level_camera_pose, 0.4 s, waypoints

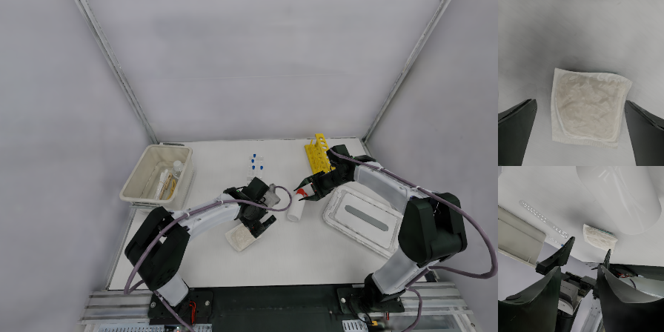R 184 670 409, -57 81 14, 42 42 -80, 33. L 0 750 331, 29 93 25, 61 3 -79, 87. Camera 802, -1 77 63, 100 2 0
R546668352443581514542542420033 L500688333529593525561503421087

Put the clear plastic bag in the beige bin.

R546667352443581513542542419034 L500686328530593521556500417088
